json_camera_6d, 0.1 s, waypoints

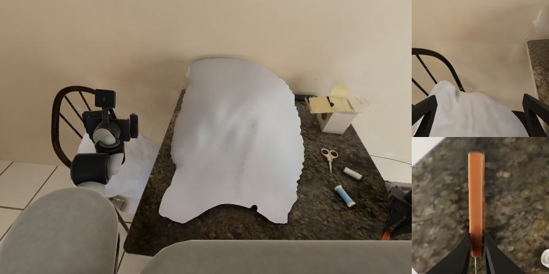R 454 230 502, -30 84 46, -68 -52 52, 14. L -265 -65 608, -12 -53 84, 98 6 18, 89. Base. Camera 560, 0 -70 -71
{"right": {"position": [0.454, 0.230, 0.502], "rotation": [-0.673, 0.157, -0.723, -0.677, -0.525, 0.516], "gripper": 0.014}, "left": {"position": [-0.265, -0.065, 0.608], "rotation": [0.147, -0.849, -0.508, 0.981, 0.061, 0.183], "gripper": 0.089}, "base": [0.000, 0.000, 0.000]}

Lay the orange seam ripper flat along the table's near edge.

{"right": {"position": [0.462, 0.234, 0.500], "rotation": [-0.527, 0.251, -0.812, -0.818, -0.412, 0.403], "gripper": 0.000}, "left": {"position": [-0.264, -0.065, 0.608], "rotation": [0.150, -0.851, -0.504, 0.980, 0.061, 0.188], "gripper": 0.089}, "base": [0.000, 0.000, 0.001]}
